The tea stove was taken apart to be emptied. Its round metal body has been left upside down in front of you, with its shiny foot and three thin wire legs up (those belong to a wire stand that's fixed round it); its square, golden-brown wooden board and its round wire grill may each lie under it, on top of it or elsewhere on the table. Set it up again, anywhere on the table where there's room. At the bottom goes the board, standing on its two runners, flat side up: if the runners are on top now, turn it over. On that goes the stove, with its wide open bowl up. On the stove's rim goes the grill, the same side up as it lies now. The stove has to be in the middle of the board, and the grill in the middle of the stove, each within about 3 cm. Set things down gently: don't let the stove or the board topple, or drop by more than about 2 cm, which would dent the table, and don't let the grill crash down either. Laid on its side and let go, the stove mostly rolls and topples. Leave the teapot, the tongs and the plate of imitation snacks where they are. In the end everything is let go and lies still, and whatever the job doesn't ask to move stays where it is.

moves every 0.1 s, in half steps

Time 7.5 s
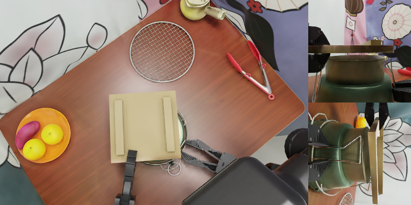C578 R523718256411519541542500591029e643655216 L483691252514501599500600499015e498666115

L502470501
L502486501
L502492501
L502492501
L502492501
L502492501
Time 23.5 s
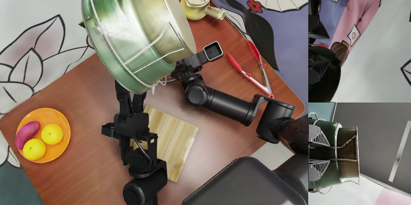C578 R505636314466407488466501594029e592692272 L486649307503467594444422474046e496698165

L500506500
L500504500
hold
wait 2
L509492509
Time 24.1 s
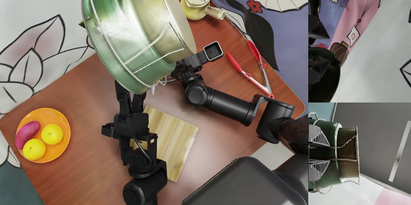C578 R505636314466407488466501594029e592692272 L486650308503468595444421475046e495698166

L516484519501500498500
L524472525e480506538
L526470529e468506541
L529468525503502500500
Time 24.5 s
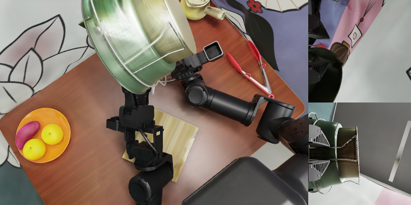C578 R505636314466407488466501594029e592692272 L490646313502468595443422474046e493699172

L524472522
L517480517e473502530
L513482512e459500527
L511486505
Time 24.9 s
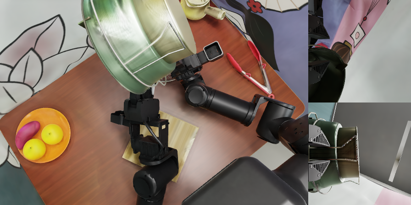C578 R505636314466407488466501594029e592692272 L493643316502468595442422474046e490700177

L507490500
hold
hold
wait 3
L500498500500500500460
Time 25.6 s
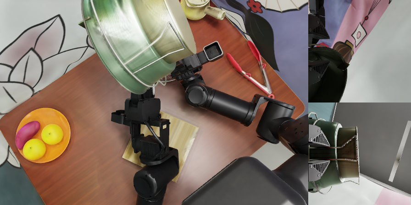C578 R505636314466407488466501594029e592692272 L493642316502467594442422474040e489699178

L500500500500500500460
L500500500500500500465
R500498497 L506506502498502499483
R498500496 L504502501500502500489
